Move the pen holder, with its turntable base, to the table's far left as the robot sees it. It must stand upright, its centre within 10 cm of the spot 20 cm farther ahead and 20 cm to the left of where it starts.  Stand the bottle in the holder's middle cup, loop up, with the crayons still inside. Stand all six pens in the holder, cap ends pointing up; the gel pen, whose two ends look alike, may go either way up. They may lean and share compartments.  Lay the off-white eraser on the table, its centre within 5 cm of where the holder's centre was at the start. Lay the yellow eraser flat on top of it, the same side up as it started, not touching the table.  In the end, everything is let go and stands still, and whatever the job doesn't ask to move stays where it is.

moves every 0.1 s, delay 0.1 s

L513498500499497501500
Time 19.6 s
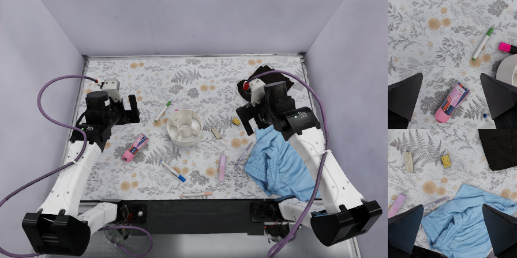C568 R555678331480582553586488550093 L433683342506565576600491500093

L527497499498494501500
L540496498498492501500
L544493500499490501500
L537488502500488501500
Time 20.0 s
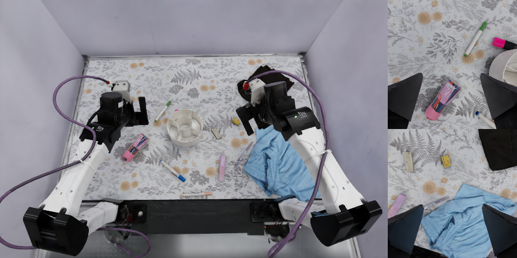C568 R555678331480582553586488550093 L443685340505568573600492500093

L534487503501487501500
L535488502501486501500
L535490500501487501500
L537491499501487501500
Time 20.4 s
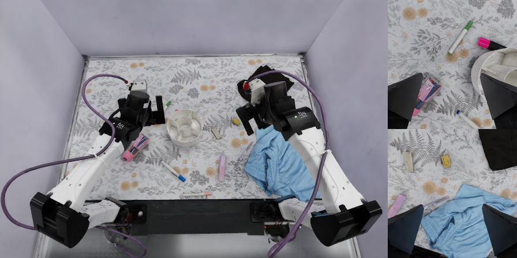C568 R555678331480582553586488550093 L456684340499570572600494506093

L536492498501486501500
L534491498501486501500
L535494496501486502500
L532495495501486502500
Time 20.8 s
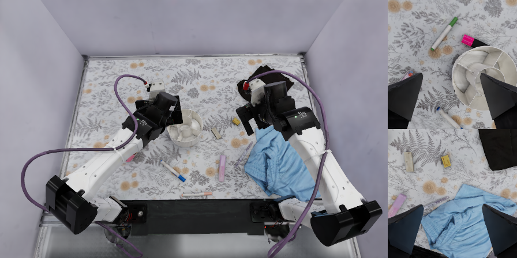C568 R555678331480582553586488550093 L470684339494571570599496513093

L528496494501487502500
L518496496501488502500
L511496497501488503500
L508496498501489503500
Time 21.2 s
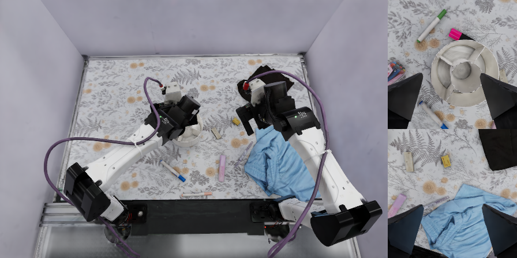C568 R555678331480582553586488550093 L481686337488572568598497521093

L508496498501490503500
L508498497501492503500
L505497497502493503500
L504495498502493503500
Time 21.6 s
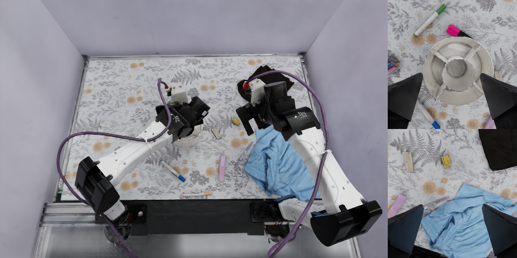C568 R555678331480582553586488550093 L485687336482573566596499527093

L502496500502493503500
L501497502502493503500
L499500502502494503500
L498498501502495503500
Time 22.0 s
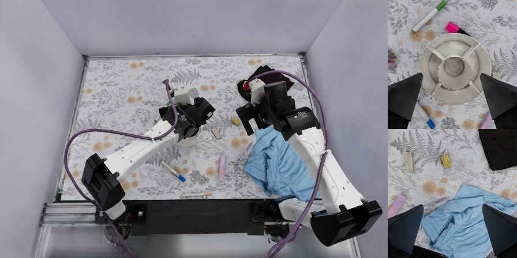C568 R555678331480582553586488550093 L487689335478574564595500533093

L499495501502496502500
L499492502503497502500
L499491502503498502500
L498491502503499503500
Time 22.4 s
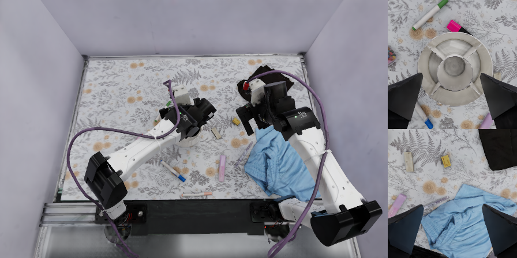C568 R555678331480582553586488550093 L487690335477574563594500534093

L498492502503499503500
L499493502503499502500
L498496501
L498499501
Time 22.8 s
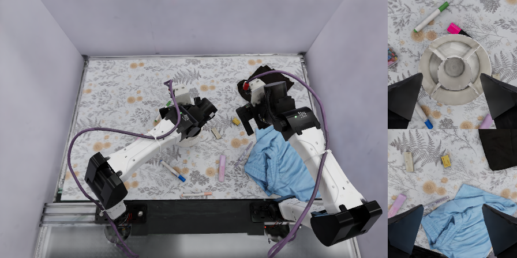C568 R555678331480582553586488550093 L487688335475572565594501535093

hold
hold
hold
hold
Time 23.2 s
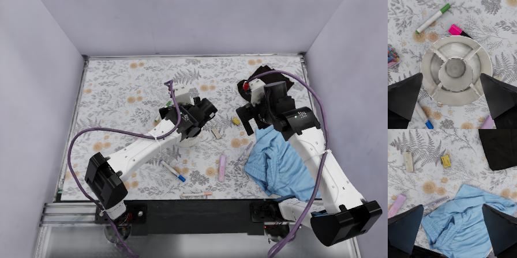C568 R555678331480582553586488550093 L486688336474572565593501535093

L501500500498500499500
L502501501496500498500
L504502501491500497500
L505504500487500495500
L505509498485501494500
L501513496484500494500
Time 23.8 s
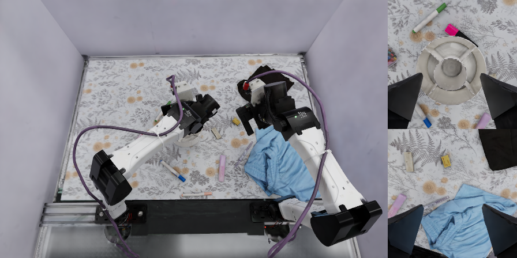C568 R555678331480582553586488550093 L489687337476575561594501535093

L499521494487501496500
L501524493490501496500
L501524494493501497500
L501526494494501498500
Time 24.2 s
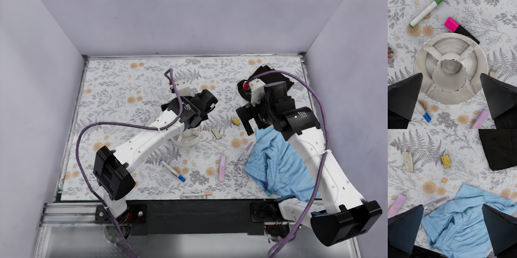C568 R555678331480582553586488550093 L488690337477580556593502536093

L501524496495501498500
L501522498496501497500
L501521498497501497500
L501520498497501497500
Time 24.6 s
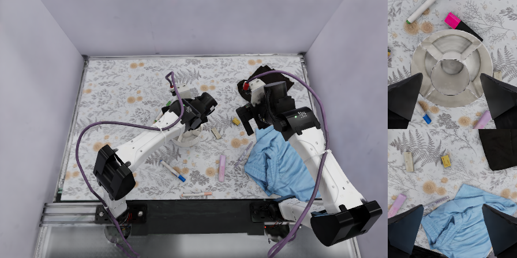C568 R555678331480582553586488550093 L488694336477581554593502536093

L501519498497500497500
L501517498497500497500
L501515498497500497500
L500514497497501498500
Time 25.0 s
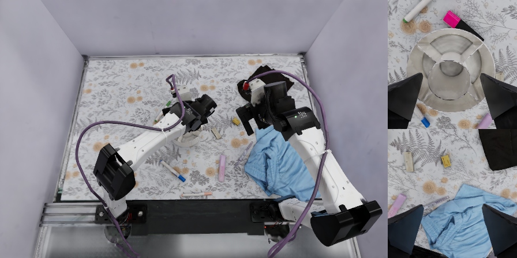C568 R555678331480582553586488550093 L489697336477581554593502536093

L500512497497501498500
L500512497496501498500
L499511497496501498500
L499510497496501498500
